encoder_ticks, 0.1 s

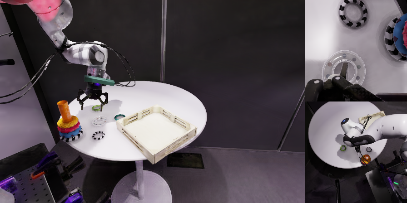R joints 12 31 17 -111 -8 113 -36, 434 239 91, -40 -21 -89, -88 35 31, 88. Camera 180 -485 528, 61 63 -48, 72 -69 0
2188,2400,2246,790,1955,3336,1633,88

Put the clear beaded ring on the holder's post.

2299,2521,2194,943,1844,3245,1763,88
